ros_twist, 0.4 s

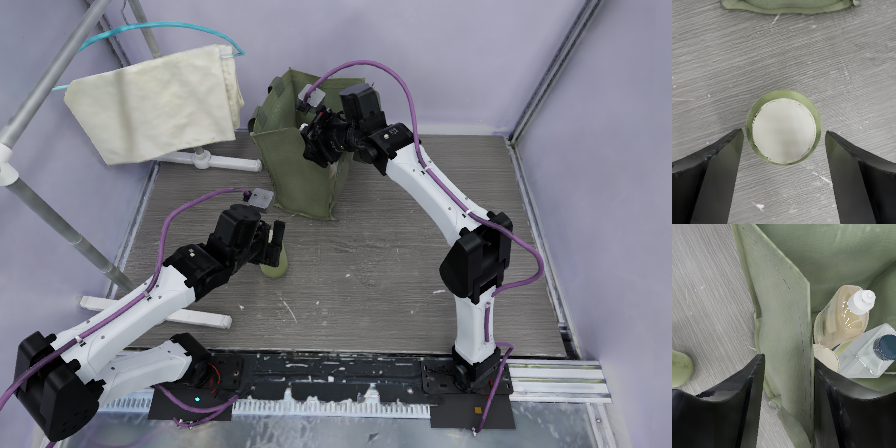R 438 55 274, 45 77 -46, 88 -46 9, 33. L 262 159 150, 75 -22 -63, -29 -96 0, 70. Camera -146 -9 909, 52 0 -86, 2 -100 0

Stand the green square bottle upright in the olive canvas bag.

right_twist: {linear: {x: 0.000, y: 0.000, z: 0.000}, angular: {x: 0.00, y: 0.00, z: 0.00}}
right_gripper: {position: 0.034}
left_twist: {linear: {x: 0.002, y: 0.001, z: -0.003}, angular: {x: 0.00, y: 0.01, z: 0.00}}
left_gripper: {position: 0.070}
